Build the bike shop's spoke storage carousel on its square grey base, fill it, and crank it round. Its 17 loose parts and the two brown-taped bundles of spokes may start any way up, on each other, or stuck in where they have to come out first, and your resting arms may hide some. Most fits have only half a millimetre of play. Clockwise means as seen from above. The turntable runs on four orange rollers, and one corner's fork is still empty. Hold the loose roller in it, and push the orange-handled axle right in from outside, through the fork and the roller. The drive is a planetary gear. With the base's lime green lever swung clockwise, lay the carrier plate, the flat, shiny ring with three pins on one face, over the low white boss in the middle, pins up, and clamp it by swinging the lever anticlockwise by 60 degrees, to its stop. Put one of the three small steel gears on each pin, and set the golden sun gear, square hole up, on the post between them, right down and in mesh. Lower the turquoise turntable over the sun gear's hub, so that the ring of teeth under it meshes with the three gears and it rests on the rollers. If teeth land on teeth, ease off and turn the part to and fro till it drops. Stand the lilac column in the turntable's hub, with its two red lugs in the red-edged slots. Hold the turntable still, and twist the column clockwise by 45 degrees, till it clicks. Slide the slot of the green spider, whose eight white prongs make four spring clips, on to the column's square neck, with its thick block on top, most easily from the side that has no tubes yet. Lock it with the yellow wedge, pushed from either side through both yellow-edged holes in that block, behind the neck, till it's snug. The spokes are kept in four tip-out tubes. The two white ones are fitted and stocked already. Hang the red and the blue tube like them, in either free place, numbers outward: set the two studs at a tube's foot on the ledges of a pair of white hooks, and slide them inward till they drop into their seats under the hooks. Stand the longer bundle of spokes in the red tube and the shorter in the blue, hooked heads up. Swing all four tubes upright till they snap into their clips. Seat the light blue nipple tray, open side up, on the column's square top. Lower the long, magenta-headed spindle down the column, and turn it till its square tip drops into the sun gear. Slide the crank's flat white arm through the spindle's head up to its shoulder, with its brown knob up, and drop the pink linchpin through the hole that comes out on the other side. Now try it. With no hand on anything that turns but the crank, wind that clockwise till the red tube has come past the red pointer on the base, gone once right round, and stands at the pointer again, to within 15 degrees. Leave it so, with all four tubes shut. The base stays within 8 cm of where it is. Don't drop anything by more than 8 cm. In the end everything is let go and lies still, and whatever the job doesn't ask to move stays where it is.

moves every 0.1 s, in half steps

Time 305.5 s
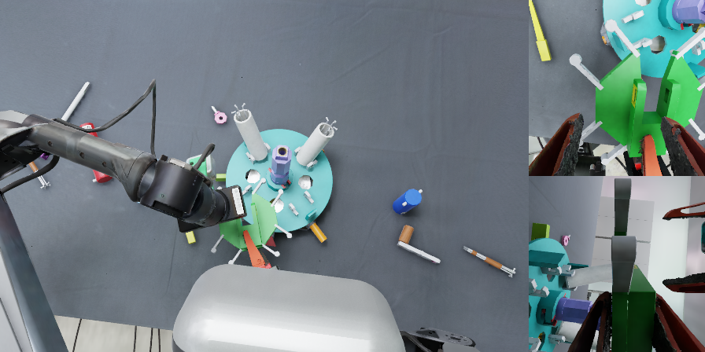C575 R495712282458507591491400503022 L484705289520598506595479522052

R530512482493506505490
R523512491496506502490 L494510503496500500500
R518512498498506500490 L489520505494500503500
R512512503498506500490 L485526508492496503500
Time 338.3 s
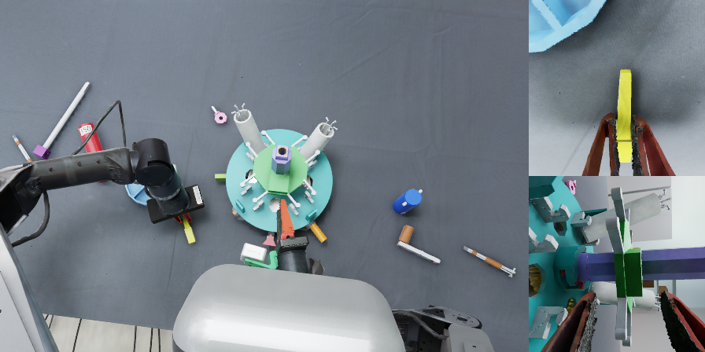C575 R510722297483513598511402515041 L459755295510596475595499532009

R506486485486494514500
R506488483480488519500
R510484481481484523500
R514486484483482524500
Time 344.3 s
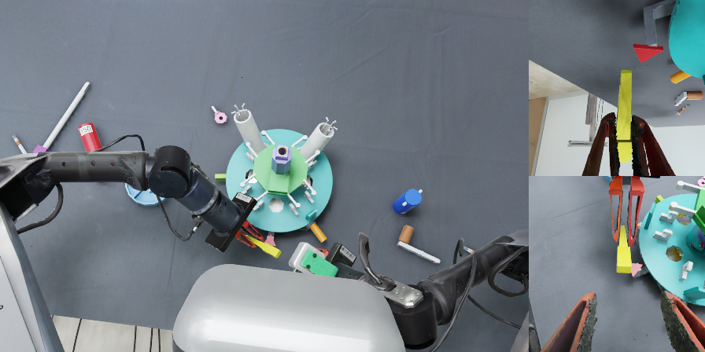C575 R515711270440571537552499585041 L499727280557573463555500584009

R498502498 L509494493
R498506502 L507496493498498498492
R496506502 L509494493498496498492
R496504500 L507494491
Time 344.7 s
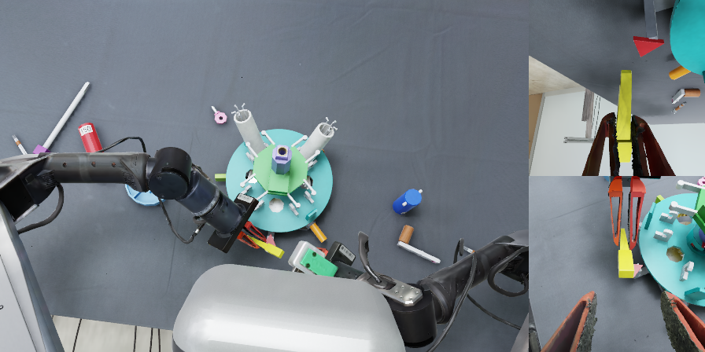C575 R515712270440571537552500585041 L500726279559572463552500585009

R496502500 L505496493
L503498496
L502498496
L502498496
L502498496
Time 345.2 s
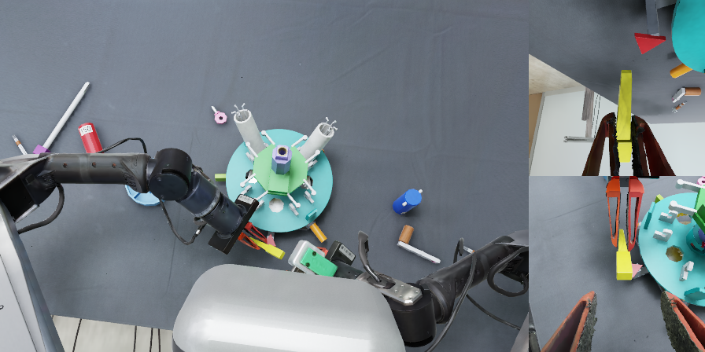C575 R515712270440571537553500585041 L500726279559572463553500585009

hold
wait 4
R492508503498500500491
R489514505498500500491
R485516506498500500495
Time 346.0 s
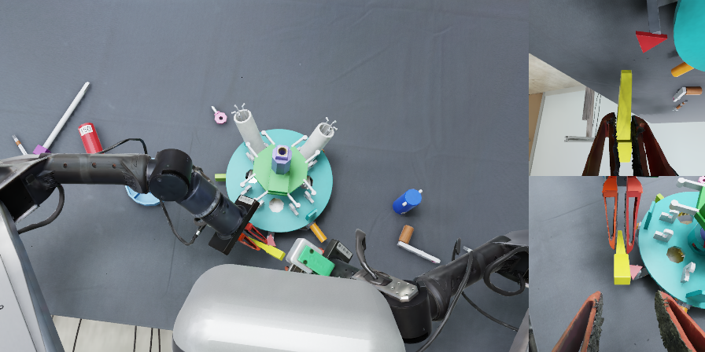C575 R514714271440571537553500585033 L501725278559571463553500585009

R484514504
R484514504
R486512504498498502500
R488510501
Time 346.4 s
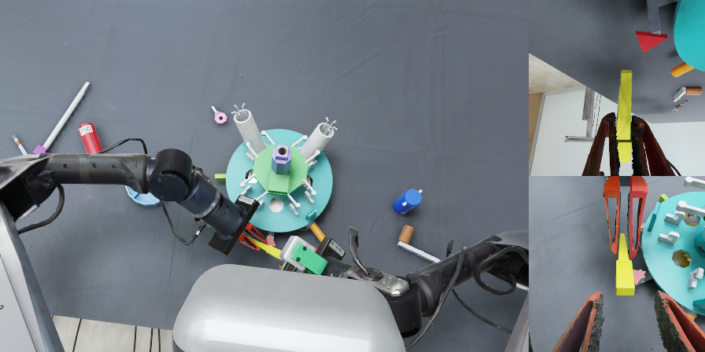C575 R512716272439571536552501585033 L501725278559571463553500585009

R490510503
R490510503498500500500
R490508501
R490506501
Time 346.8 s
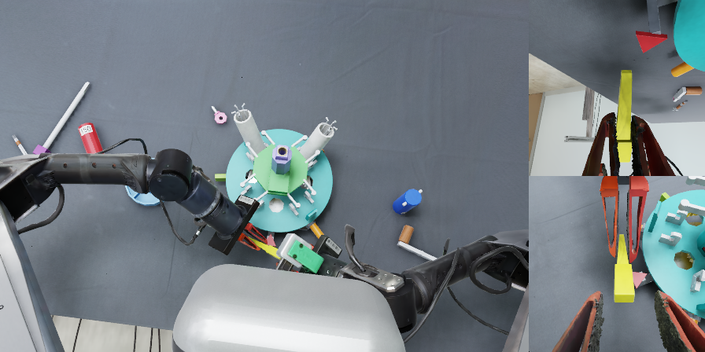C575 R511718273439571536553502585033 L501725278559571463553500585009

R492506501
R492506501
R492506501
R492504501498498500500
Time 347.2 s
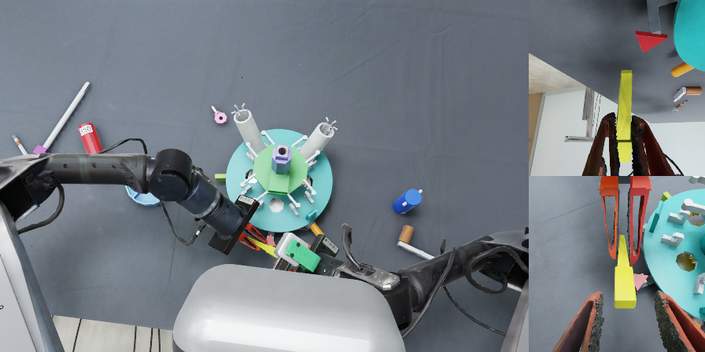C575 R509719274439571536553502585033 L501725278559571463553500585009

R494502499
R496504500
R494504501
R492506501
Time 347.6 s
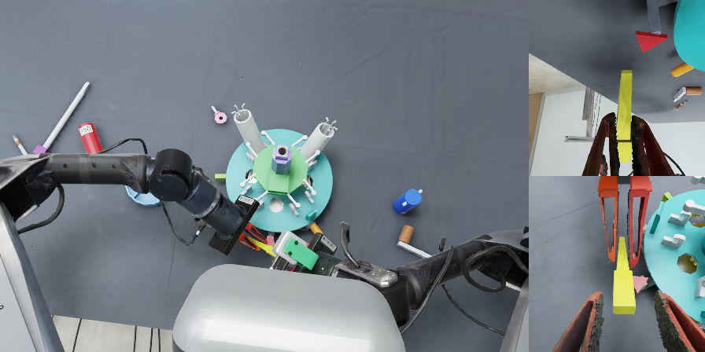C575 R509720274439571535552503585033 L501725278559571463553500585009

R492506499
R492506499
R492504501
R494502501
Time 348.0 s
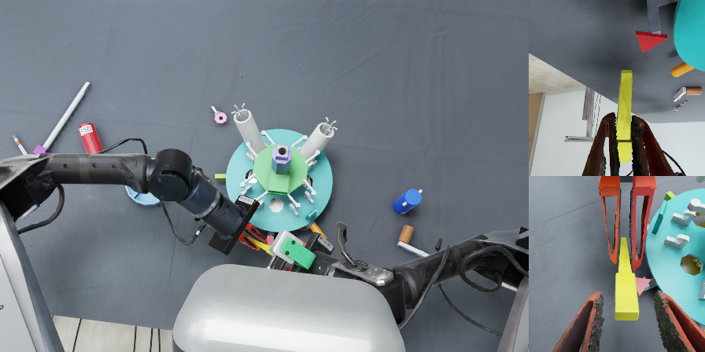C575 R508721275439571535552503585033 L501725278559571463553500585009

R496500500
hold
hold
R498500498500500500472
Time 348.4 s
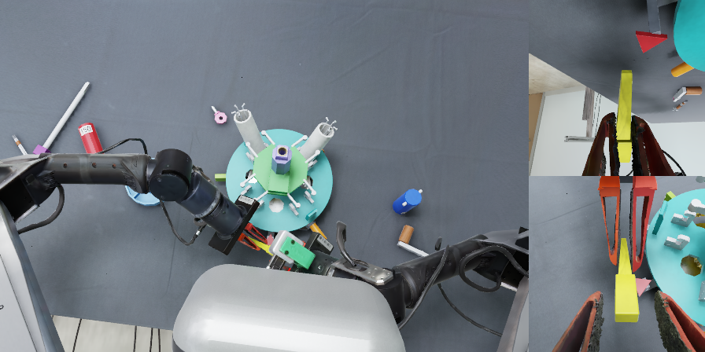C575 R508721275439571535552503585033 L501725278559571463553500585009

R498498498500500500472
R498500498500500500485
R498498500500500500492
R500498500500500500492
R500500500500500500492
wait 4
L500500500500500500515
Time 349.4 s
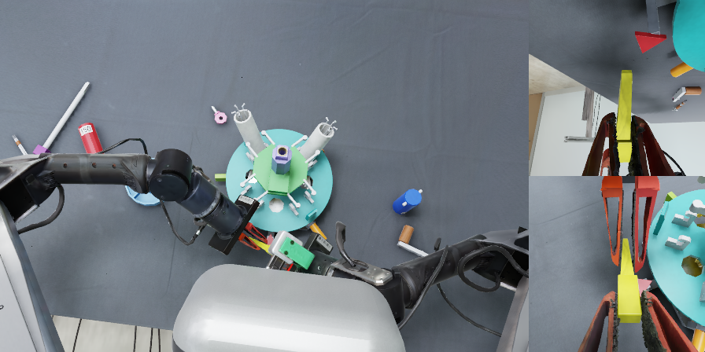C575 R507721275439571535552503585014 L501726279559572463553500585010

L500500500500500500515
L500500500500500500512
hold
hold
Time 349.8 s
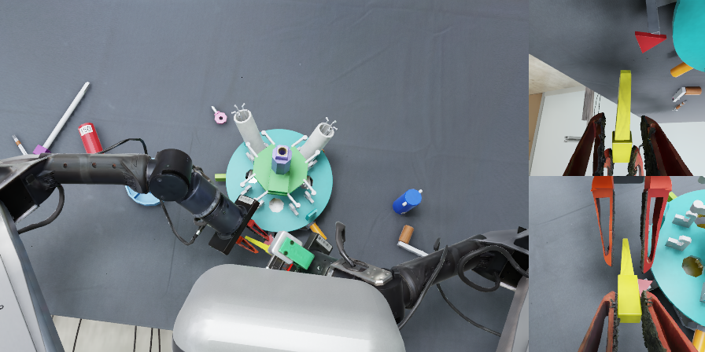C575 R507721275439571535552503585014 L501726279559572463553500585023

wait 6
L485482510
L470466520
L476472521
L486490516
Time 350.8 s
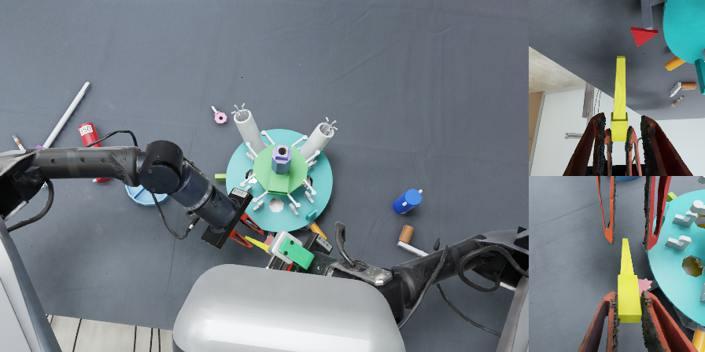C575 R507721275439571535552503585014 L498721281560571463553500585023

L494498503
hold
hold
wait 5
R502488500 L498502502506510499518
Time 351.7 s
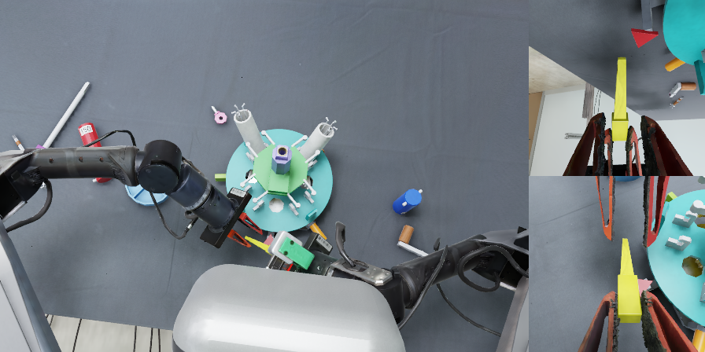C575 R507721275439571535552503585014 L497721281559571463554499584026

R502476500 L497502506514518500518
R502472502 L499502508512516501511
R511474505502496504490 L501500512514518500500
R519478506502496504490 L501502512518520502500
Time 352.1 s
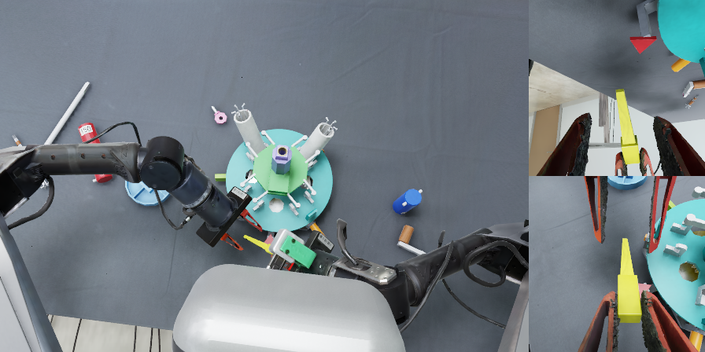C575 R507716275437570534551504586014 L495722281554575462564492576041

R523486507 L503500512514516500500
R528494513502498502490 L505500509510510501500
R528496511503496506490 L503502508508508501500
R540500513500498504490 L503502508508508499500
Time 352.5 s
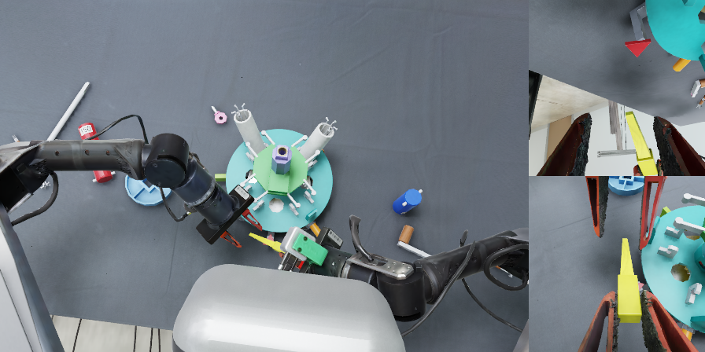C575 R511714276433567533547504588014 L495722282551578463570488570041

R542502515500500502490 L503500508506508499500
R540502517502500502490 L503502508506506501500
R538502517502498504490 L503500508508506501500
R538502515 L503500508508508501500
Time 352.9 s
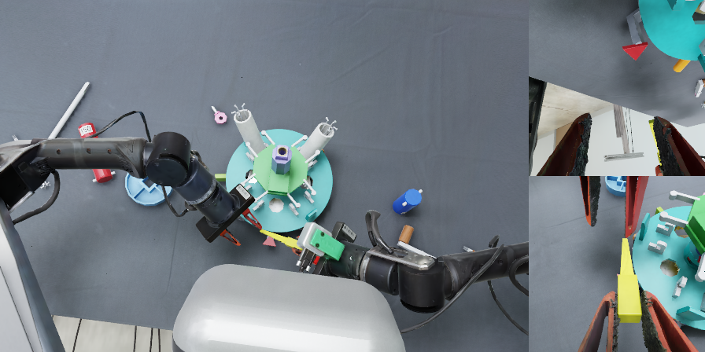C575 R517714278431565532545504589014 L494722283549579463573486566041

R534502514500502502490 L503500506506506499500
R530502512500500502490 L505500505506506499500
R532502512500498504490 L505500505506506499500
R536502514502498504490 L505500505506508501500
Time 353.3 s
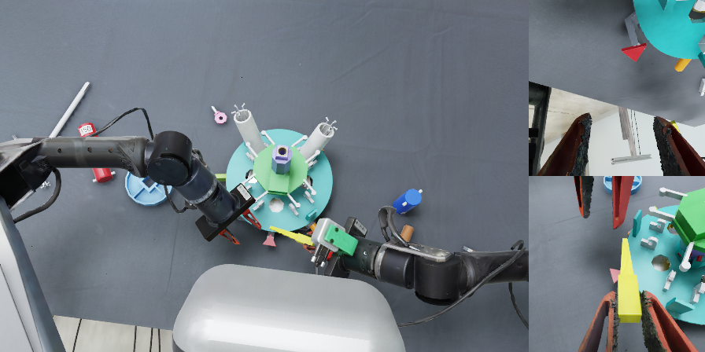C575 R521714280428562531542504590014 L494722283547580464576484563041

R540502515502500504490 L505500507508508501500
R540504513500500504490 L505502509508508499500
R538504514500500504490 L503502508508508499500
R538504514500500504490 L501502508506506501500
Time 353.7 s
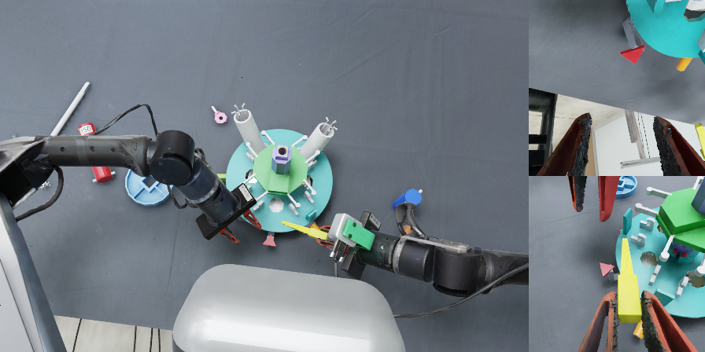C575 R527714282425559530540504592014 L494722283545582464580481558041

R534502512500498504490 L503500508506506501500
R534502512 L505500507506506499500
R534502514498500504490 L505500507508508499500
R536502514501498506490 L503502508508508501500
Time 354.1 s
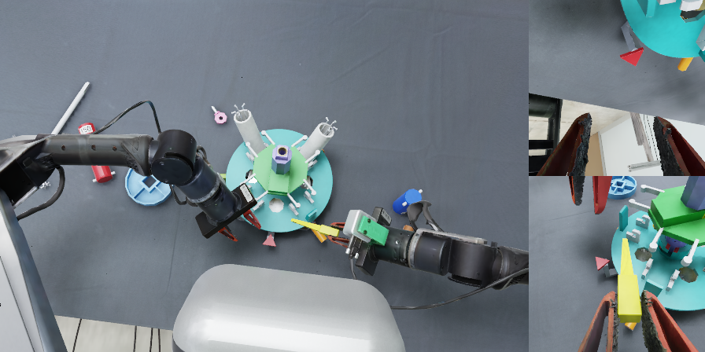C575 R531714283423557528537504593014 L494722284544583465582480554041

R538502515 L503500508508508501500
R538502514500500504490 L505500507506508499500
R534500512501498506490 L503500508506506499500
R536502514499500506490 L503502508506506501500
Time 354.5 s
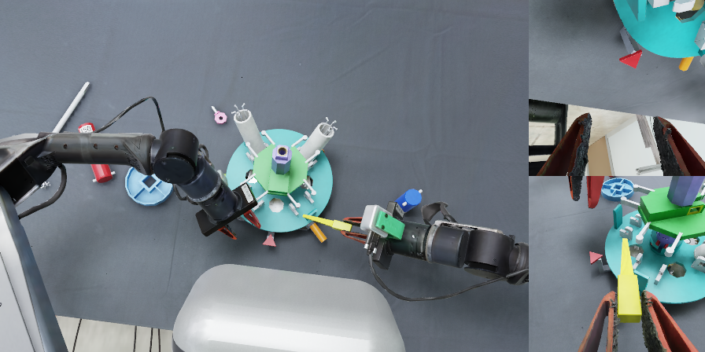C575 R537714286420553527534504594014 L493723284542584466584478549041

R534502512500500504490 L503502508508506501500
R532500514500500504490 L505500507508508499500
R532500514500500504490 L503500506510510499500
R534500516501500506490 L503500506510510501500
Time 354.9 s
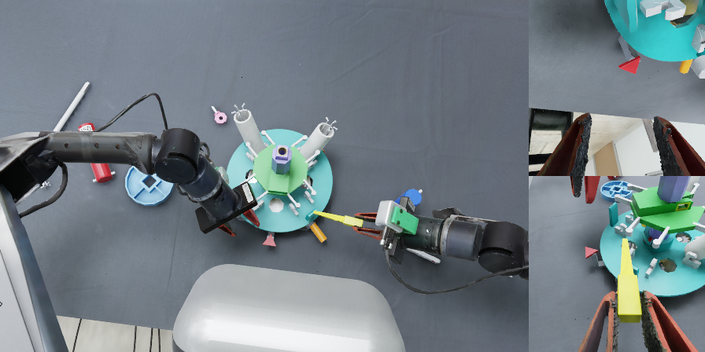C575 R543714288418551525531504595014 L493723286540586468587476544041

R534500516499500506490 L503500506510512501500
R534500516499500506490 L505498505508512499500
R526500513 L504500503506508499500
R521500520498500504490 L503500506512514501500
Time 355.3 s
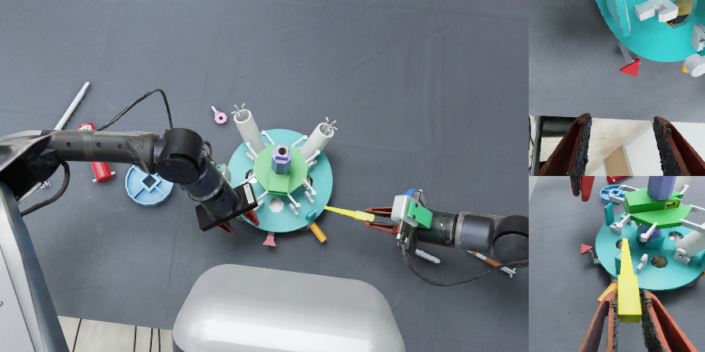C575 R548714290415547524529504596014 L492723286537588470590474535041

R515500524501496506490 L501502510516520502500
R511500525501498506490 L505500507514518500500
R497498525501496506490 L504498503510512499500
R487498526501494506490 L504500502508510499500
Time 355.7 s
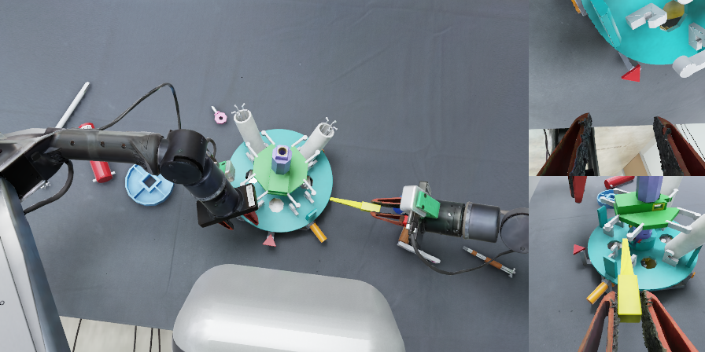C575 R551714295413544523527503596014 L492724287534590474593472524041

R481498528501494508490 L502500504508508499500
R477498527503494508490 L504500503508508501500
R479498529501496506490 L504498503506508501500
R479498527501494506490 L504498503506510499500
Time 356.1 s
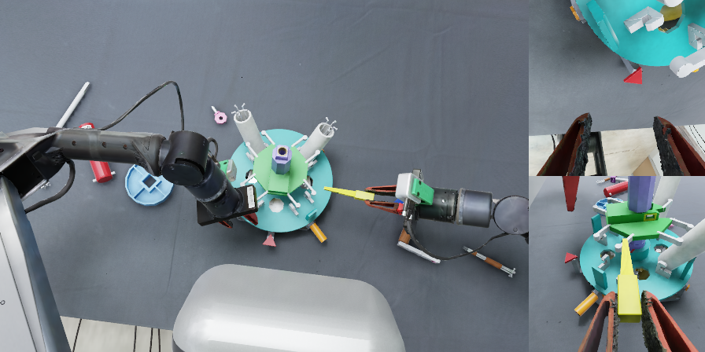C575 R548714300411540521525503597014 L491724288532591475594472519041

R479496529503494506490 L504498503506508499500
R479496529501494506490 L502500504508508499500
R479496527501494508490 L502500504508510499500
R477498527503494508490 L502500504508510501500
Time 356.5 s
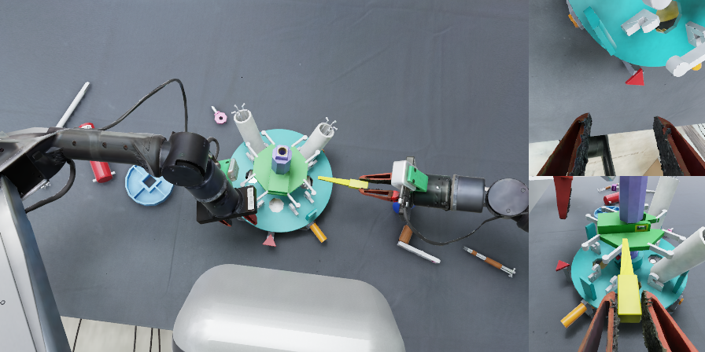C575 R545714306409536519521502598014 L491724289531592478595471511041

R477498527501494506490 L505500505508510501500
R477498525501494506490 L506498503508510499500
R477496527503494506490 L504498503508510499500
R477498527501494506490 L502500504510510499500
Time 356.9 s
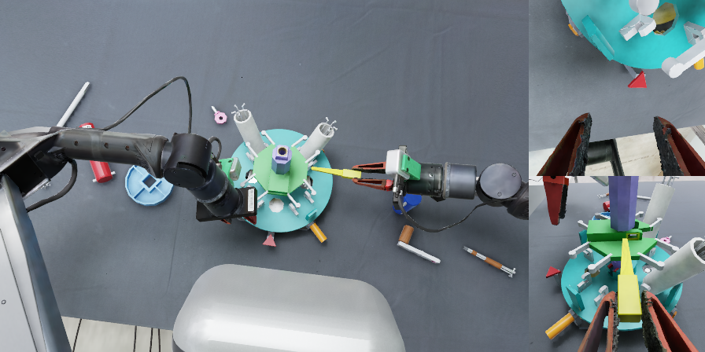C575 R543714311407533516518501598014 L491724289529594480596471504041

R482498518501496506490 L504500503508506499500
R482504516 L503500506510514501500
R484512518500496504490 L499500508516522502500
R486512514 L503500508514518500500
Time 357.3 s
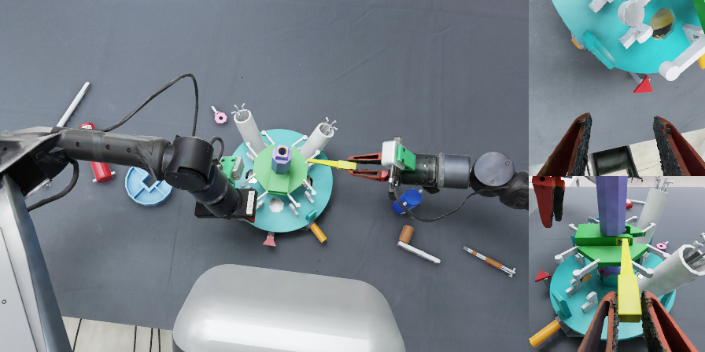C575 R541715315406530515516500599014 L490724290527595485596472492041

R483516506 L505498505512516499500
R484520502 L503500506514516500500
R486522502498498504490 L503500506514516500500
R488518499 L504500503510512499500
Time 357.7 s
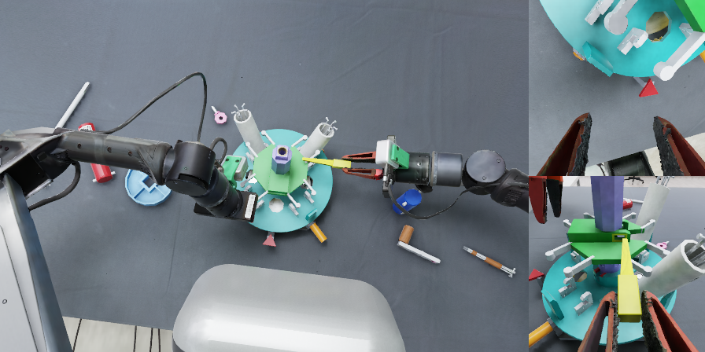C575 R539719316405529515515500599014 L489725292525596490594473481041

R486510498 L503500506514518500500
R484504498 L499502510520526502500
R486500500 L499502510522528501500
R490500499 L501502508522528499500
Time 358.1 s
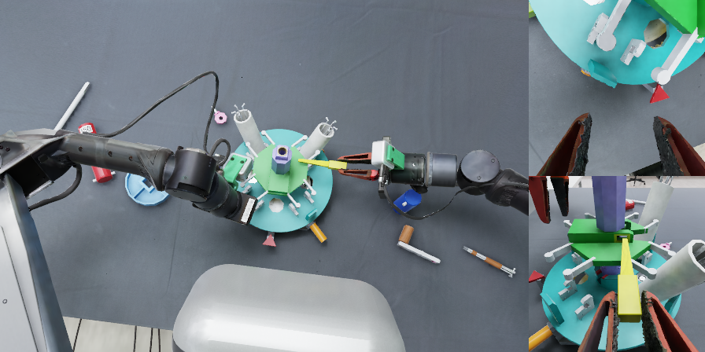C575 R537719316405529514514500599014 L488725294523597499590478462041

R494500499 L501500508520528500500
L499502508520526502500
L497504508522526501500
L499504506520526500500
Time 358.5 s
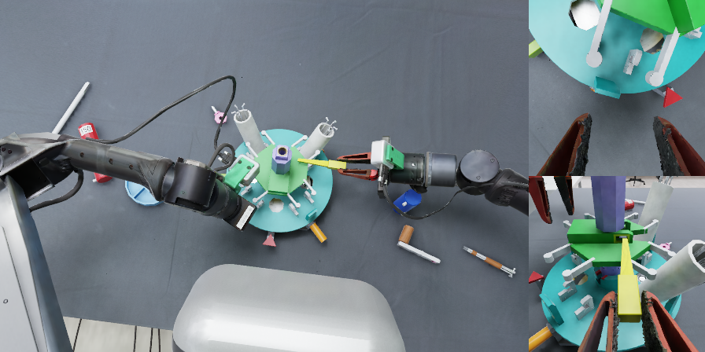C575 R537719316405528514515501599014 L488725296523597509580486442041

L498504502512516499500
L497502506510514501500
L495502509514518500500
L497502508514516500500
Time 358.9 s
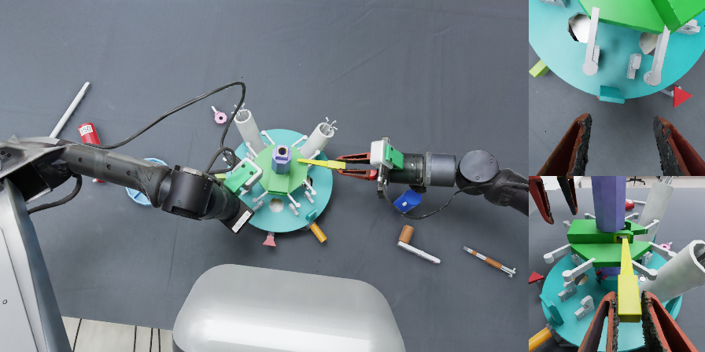C575 R537719316405528514515501599014 L488725297525596514572492431041

L497506504510512501500
L499506506510512501500
L499506506510512501500
L499508506510512501500
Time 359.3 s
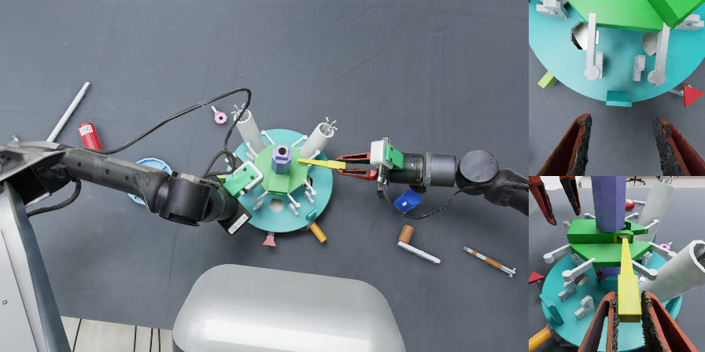C575 R537719316405528514515501599014 L487726298525595519566498425041

L500506504508510499500
L500508502504506500500
L502508502
L502508504502500500500
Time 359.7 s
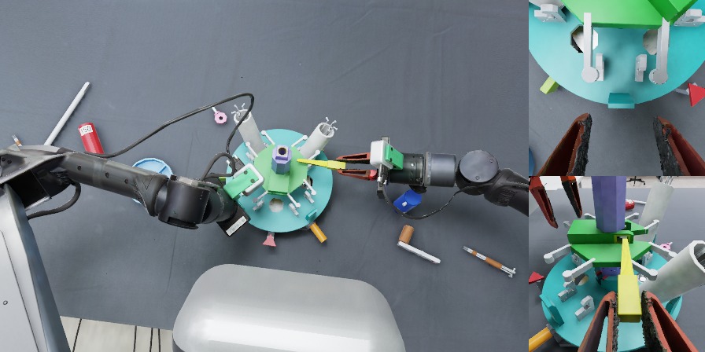C575 R537719316405528514515501599014 L487727299526594521562500422041

L504508503
L504506503
L502504502
L502502504
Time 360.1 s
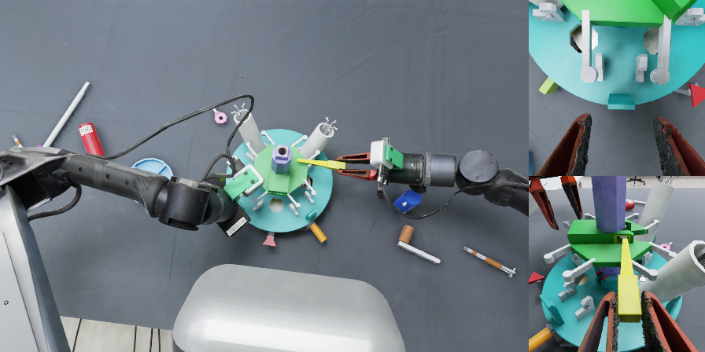C575 R537719316405528514515501599014 L487728299526594521562500422041

L502502504
L502500504
L502500504
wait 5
L504508502
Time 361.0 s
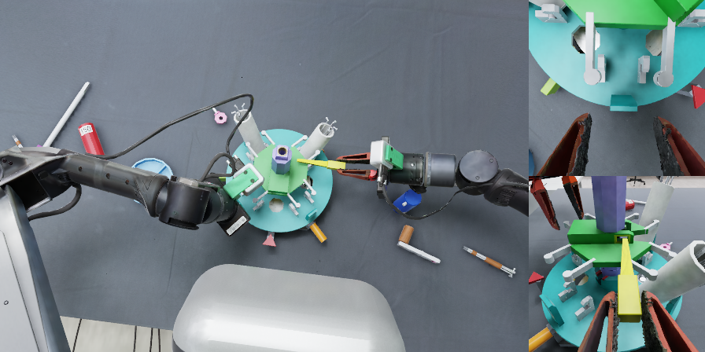C575 R537719316405528514515501599014 L487728299526594522563501422041

L504514502500502500500
L504518500
L504516500
L506514499
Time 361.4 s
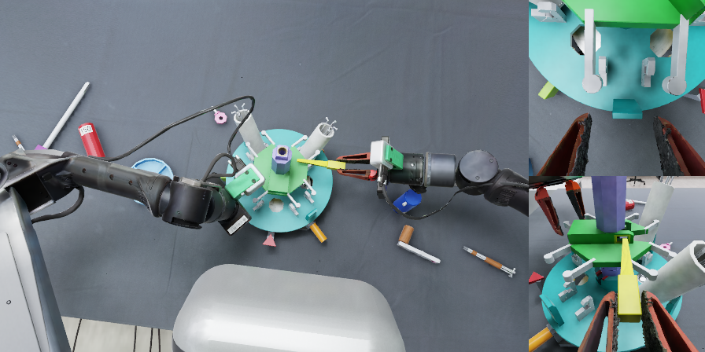C575 R537719316405528514515501599014 L487731300525594522562501422041

L506512499
L504512500
L504512500
L504510500
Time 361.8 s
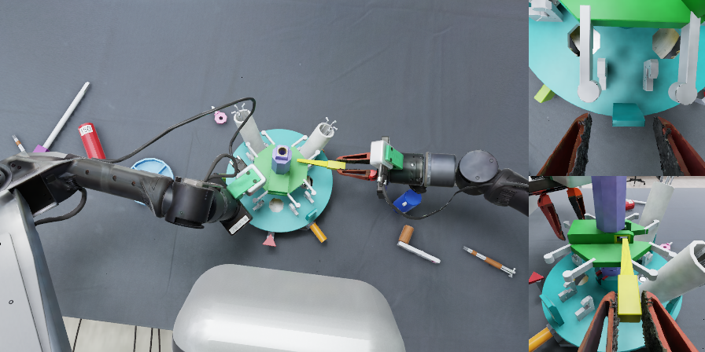C575 R537719316405528514515501599014 L488733300525594522562501422041

L506510499
L504510500
L504510500
L504510500
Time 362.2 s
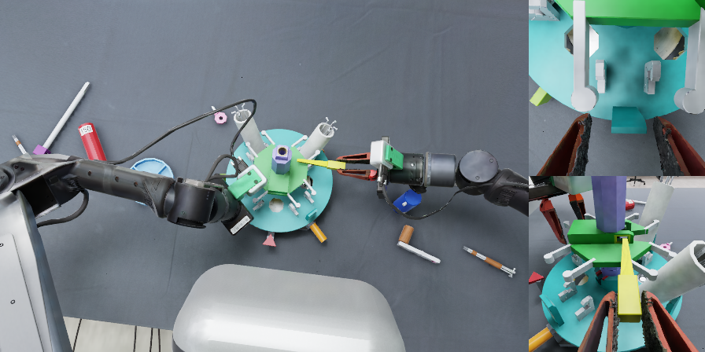C575 R537719316405528514515501599014 L488735301525594522562501422041

L504510500
L506510499
L506510499
L506508499
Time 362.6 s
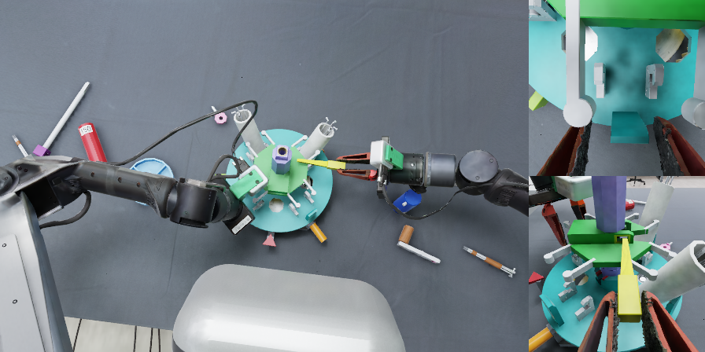C575 R537719316405528514515501599014 L489736301525594522562501422041

L504504498
hold
hold
hold
L502500500500500498460
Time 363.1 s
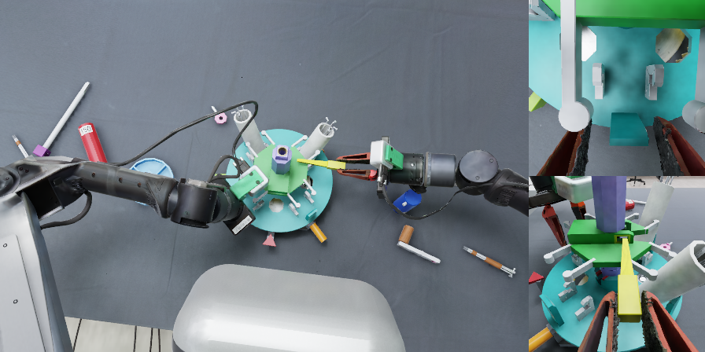C575 R537719316405528514515501599014 L489737301525594521562501422041

L502500500500500498460
L500502500500500500473
L498500500500500500479
L498500500500500500479
L498502500500500500479
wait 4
R498502500
R496504500
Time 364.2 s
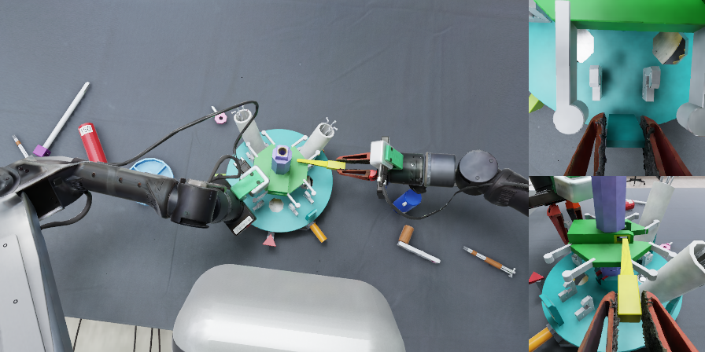C575 R536720316405528514515501599014 L489737301526594521562500422022

R494506499
R494504501
R494504501498500500490
R492504501
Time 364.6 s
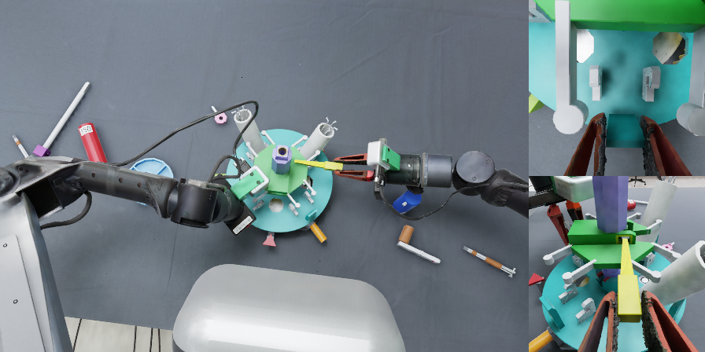C575 R535720316405528513514502599014 L489737301526594521562500422022

R492506501
R494506501498498500490
R496504500
hold
